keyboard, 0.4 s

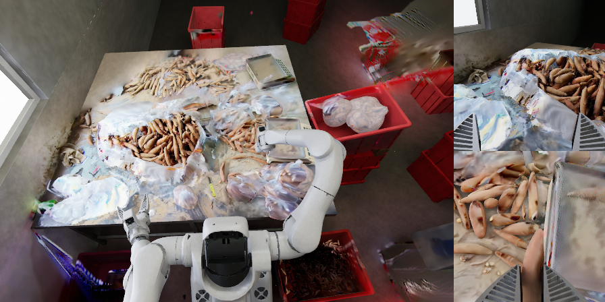R 184 1166 810, 8 88 47, 99 -14 10, 25. L -469 1039 425, -44 37 82, 88 0 47, 119. Camera 1364, -2 83 56, 100 3 0

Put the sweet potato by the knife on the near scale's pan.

R> d97 f2 w30 e1 x25
